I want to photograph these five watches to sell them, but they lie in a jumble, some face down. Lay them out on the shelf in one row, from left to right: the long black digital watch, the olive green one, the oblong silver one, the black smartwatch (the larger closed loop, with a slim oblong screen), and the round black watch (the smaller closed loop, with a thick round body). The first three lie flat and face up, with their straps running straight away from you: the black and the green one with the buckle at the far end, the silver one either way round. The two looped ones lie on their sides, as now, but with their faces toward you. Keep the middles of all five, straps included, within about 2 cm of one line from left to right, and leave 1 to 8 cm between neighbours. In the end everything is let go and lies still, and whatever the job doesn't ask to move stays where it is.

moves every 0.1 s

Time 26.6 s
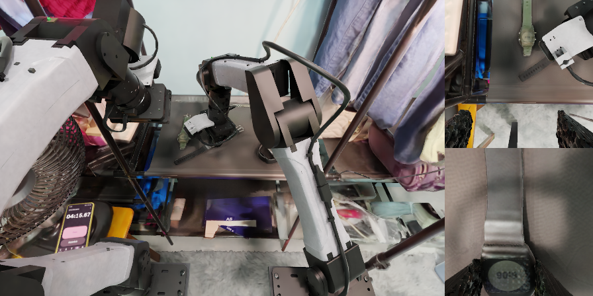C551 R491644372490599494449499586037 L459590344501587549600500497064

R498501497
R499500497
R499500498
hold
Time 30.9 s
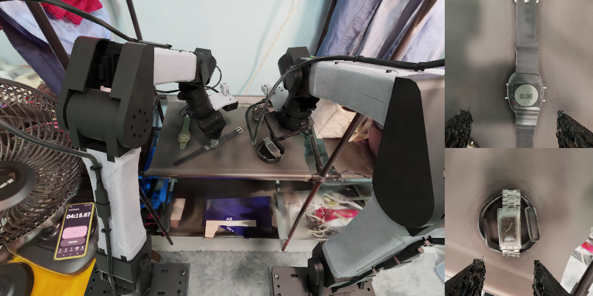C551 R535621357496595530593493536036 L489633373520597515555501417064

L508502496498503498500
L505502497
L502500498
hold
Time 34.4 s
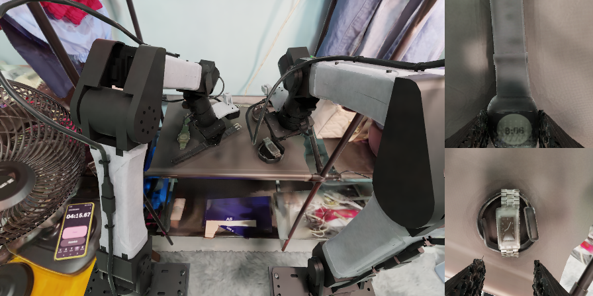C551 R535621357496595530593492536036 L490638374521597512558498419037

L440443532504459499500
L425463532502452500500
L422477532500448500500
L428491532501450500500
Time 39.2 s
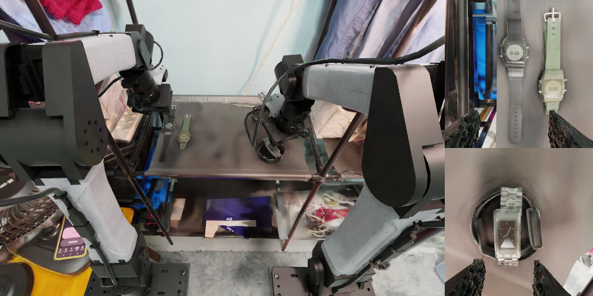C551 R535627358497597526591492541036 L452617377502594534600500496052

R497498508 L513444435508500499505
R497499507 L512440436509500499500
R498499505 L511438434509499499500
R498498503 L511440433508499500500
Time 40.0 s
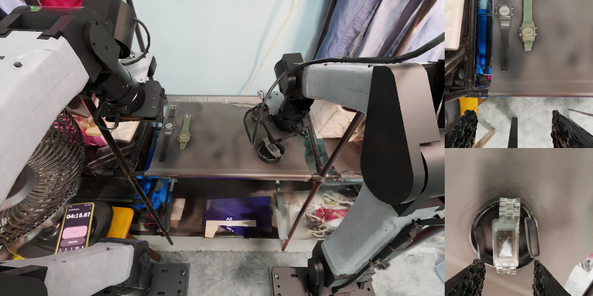C551 R535626360496596528591492541036 L458588341502589546600499497056

L501486490
L501486494504500500500
L501485496505500500500
L502484497505500500500
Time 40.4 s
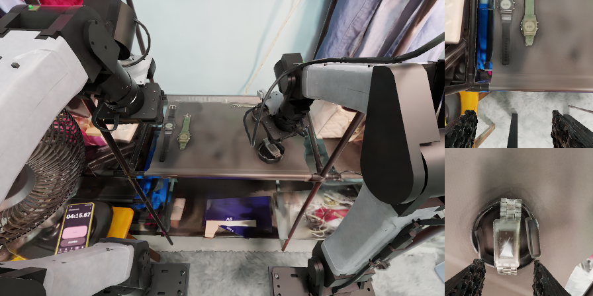C551 R534626360496596528591492541036 L458588340501589545600500497056

L502485498505500499500
L501489499504500499500
L500495499
hold
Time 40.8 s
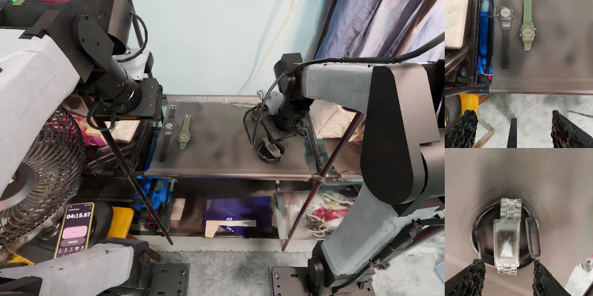C551 R534626360496596528591492541036 L458584339502587548600499497056

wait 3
R500513501
R499526502
R499534501
R500539495
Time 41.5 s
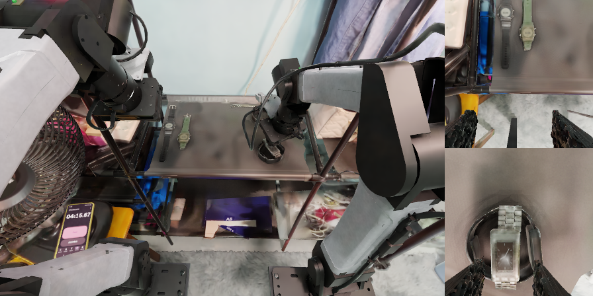C551 R534632361496596528591492542036 L458584339502587549600499497056

R501529493
R501520494
R501512496501500500495
R501511495500500500495
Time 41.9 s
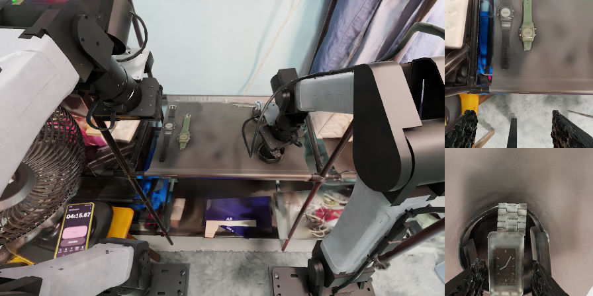C551 R534636361496596529591491542033 L458584339502587549600499497056

R501509494499500500494
R501509493499500500494
R502509492498500500494
R502509492498501500494
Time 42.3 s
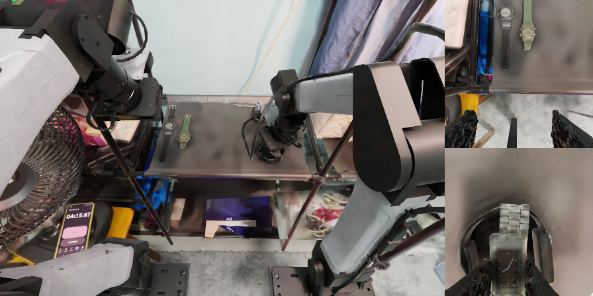C551 R534636360495596529590492542026 L458584339502587549600499497056

R502507494499501500494
R502505496499501500494
R502505496499501500495
R502505496499501500495
R501490497499501500507
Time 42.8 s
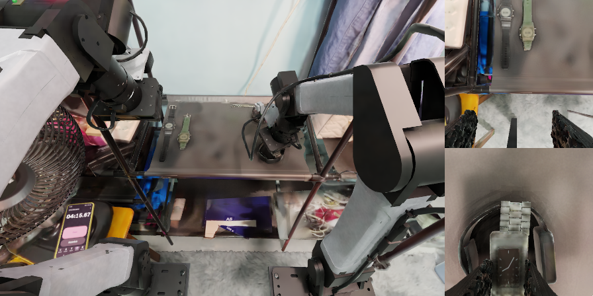C551 R534637360495596529590492542025 L458584339502587548600499497056

R499475497
R479466507498505500500
R459457518499509501500
R440464529500515502500
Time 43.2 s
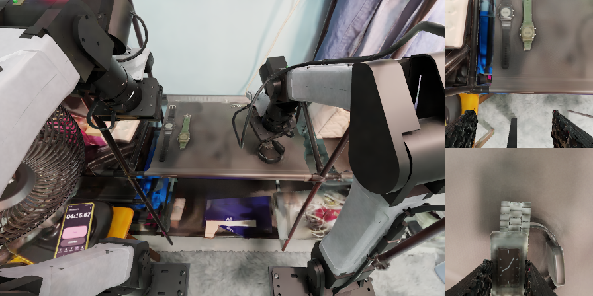C551 R523627365493595531591494541025 L458584339502588548600499497056

R438485527497521502500
R447503521493526501500
R454505519493528500500
R460499521496527500500
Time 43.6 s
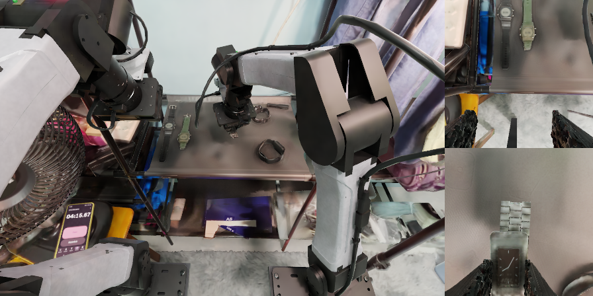C551 R501628373493596527596499526025 L458584339502588548600499497056

R463495522497526500500
R466500519497523499500
R468508518497522498500
R477523511496519497500
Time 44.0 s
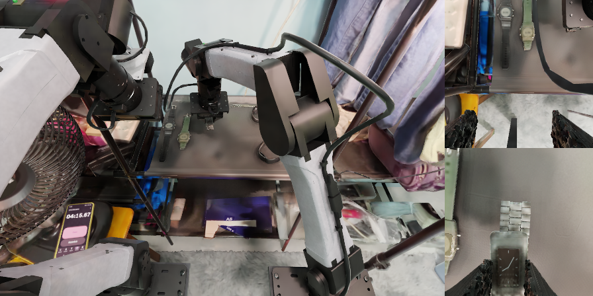C551 R485629381494596527600504509025 L458584339502588548600499497057

R484534508497517497500
R496535504498513496500
R503530505500509496500
R505520508502506497500
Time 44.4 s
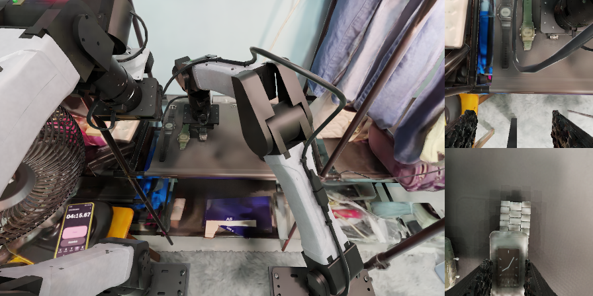C551 R481640381498597522600503500025 L458584339502588548600499497057

R505517508503505498500
R506515506502504497500
R507513504501504496500
R508509504501503496500
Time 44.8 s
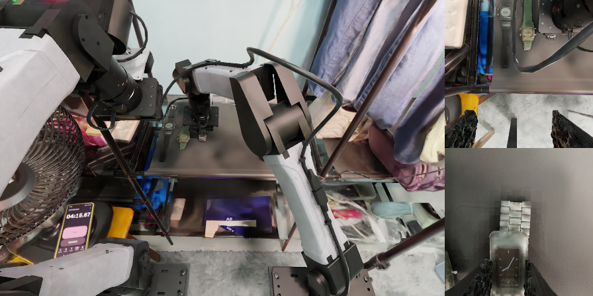C551 R481642382497597524600504499025 L458584339502588548600499497057

R508507503501503496500
R508507503501503496500
R508507502501503496500
R508506502501503496500
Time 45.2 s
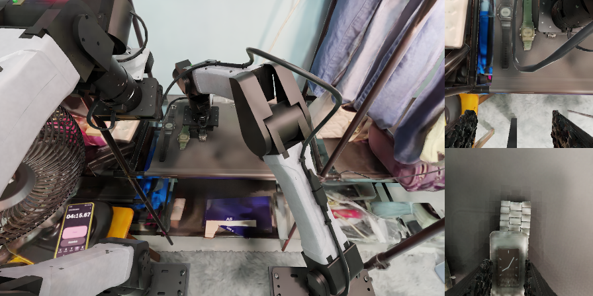C551 R481643383498597525600503498025 L458584339502588548600499497057

R507506500500502497500
R505505499
R504505499
R503505498
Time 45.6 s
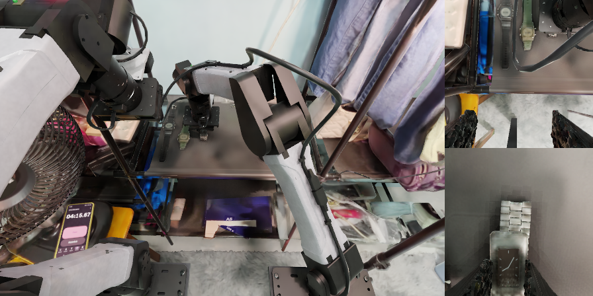C551 R482643383499597526600502496025 L458584339502588548600499497057

R503505498
R502505498
R502505498
R502504498
R502504498
R501504497
R501504497
R501504497
R502504498
R501504498
R501504498
R500504498
R500504498
R500504498
R500504498
R500504498
R500504498
R500503498
R500503498
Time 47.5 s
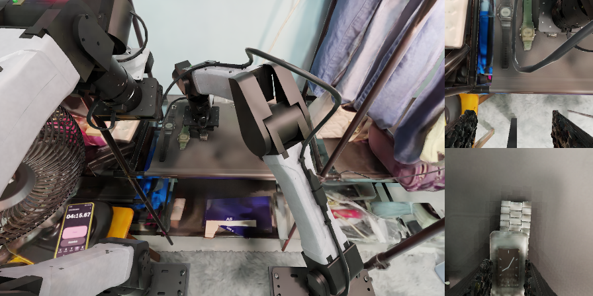C551 R482643383500596527600501496025 L458584339502588548600499497057

R500504498499500500519
R500504499499500500519
R499499500500500500511
R498497500
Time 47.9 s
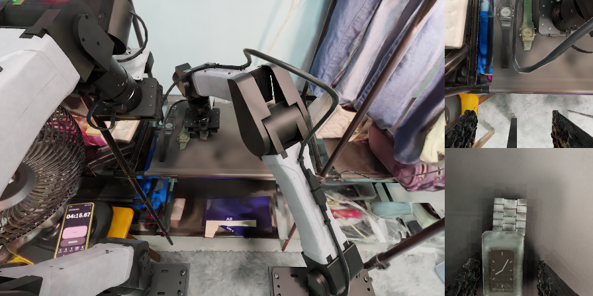C551 R483644383502597526600499496042 L458584339502588548600499497057

R497497500
R498497500
R499479500
R500462500
R517447494497493501500
R533433491497487501500
R554438485495480501500
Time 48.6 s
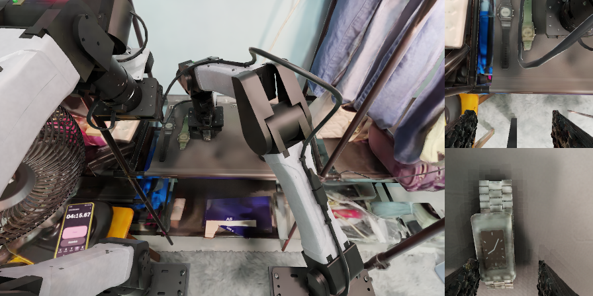C551 R488641379504598517600495502042 L458584339502588548600499497057

R570438482496476501500
R574447479495471502500
R571458478495467502500
R567465477494465502500
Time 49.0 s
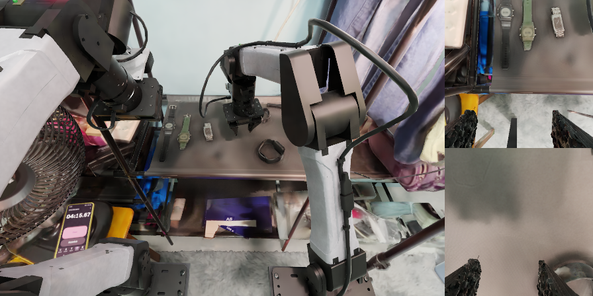C551 R515634373504600506597495523042 L458584339502588548600499497057

R566468476494465502500
R559470479497468503500
R553472481499472503500
R534481486502479503500
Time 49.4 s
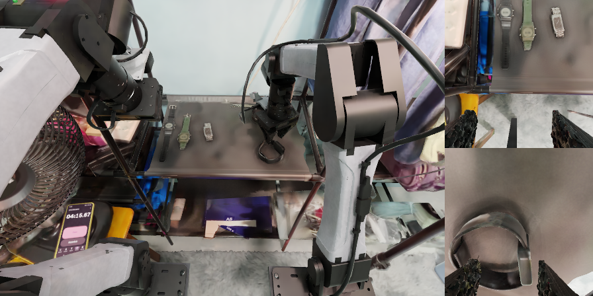C551 R537635366504600495589499546042 L458584339502588548600499497057

R518489493505485504500
R504487499507490504500
R499480509510493504500
R495472515512495504500
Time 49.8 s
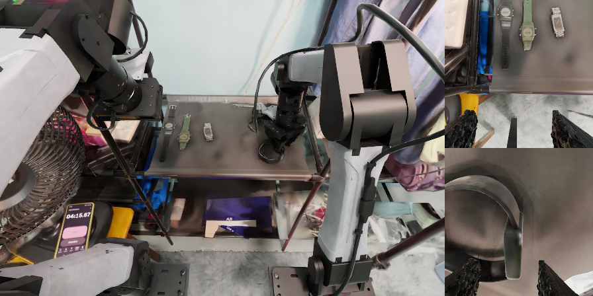C551 R541639361504599490585502553042 L458584339502588548600499497057

R495471514512497504500
R495471513511498504500
R495471512511498504500
R496473511510499504500
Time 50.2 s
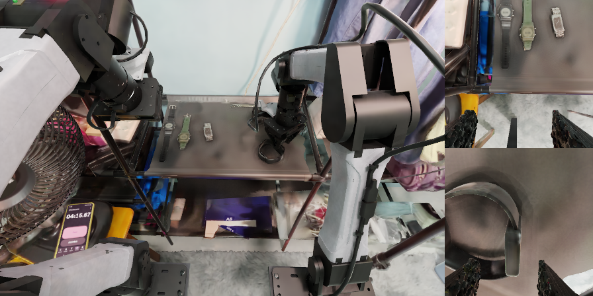C551 R540636363503600495583501555042 L458584339502588548600499497057

R497479509508499503500
R499487506505500502500
R500495504
R501498503
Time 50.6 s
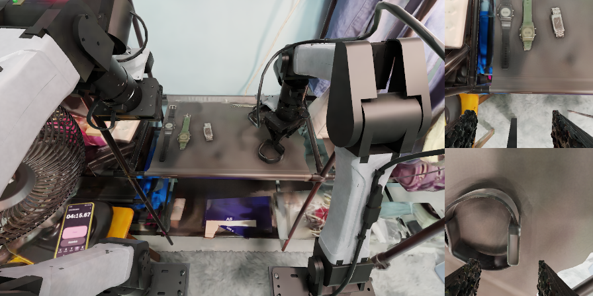C551 R539632364500600500583500556042 L458584339502588548600499497057

R501499502
R501499502
R501499502
R500498502
R500499501
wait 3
R501511503
R501524505
R501532502
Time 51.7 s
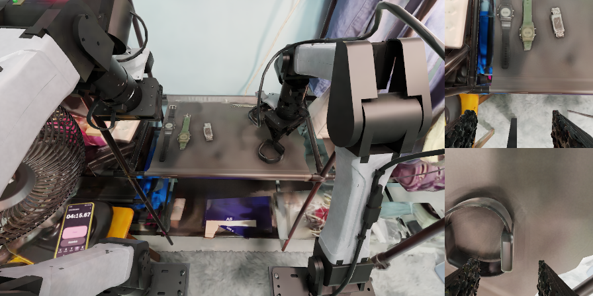C551 R539632367500600504583498556042 L458584339502588548600499497057

R502539496497501500500
R502539489494501500500
R502534488494501500500
R501529489494501500495
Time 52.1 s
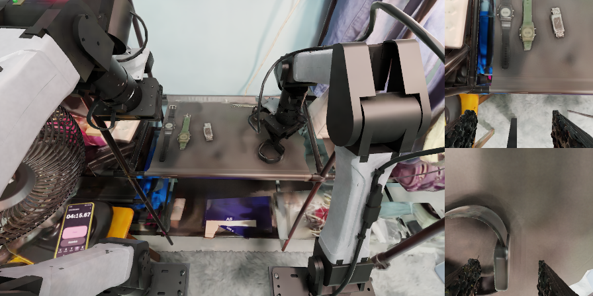C551 R540637367500600505583497555042 L458584339502588548600499497057

R501525489494500500495
R501523489494500500492
R501523487493500500492
R501523486492500499492
